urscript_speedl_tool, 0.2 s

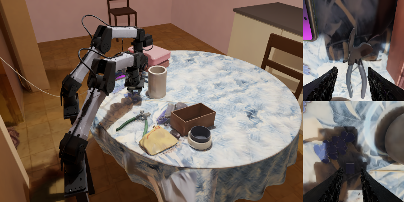R -86 731 1127, 3 97 26, 100 -1 -6, 33. L -80 723 1384, 0 100 0, 78 0 63, 55. Camera 770, 0 57 82, 100 0 0

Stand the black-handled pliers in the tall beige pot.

speedl(in_tool([-0.021, -0.007, 0.039, 0.05, -0.09, -0.10]), a=5) # right
rq_move(165) # right
speedl(in_tool([0.002, 0.010, 0.067, -0.02, 0.00, 0.00]), a=5) # left
rq_move(109) # left
